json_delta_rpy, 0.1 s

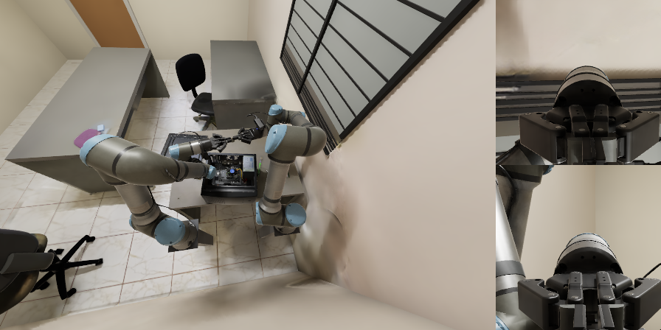R 467 -38 391, -31 94 14, 95 31 0, 1. L 454 -2 390, 31 -94 -14, 95 31 0, 12. Camera -110 5 1075, 48 -12 -87, -13 -99 6

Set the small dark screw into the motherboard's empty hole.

{"right": {"grip": 0.00}, "left": {"position": {"x": 0.6, "y": -0.8, "z": 0.5}}}
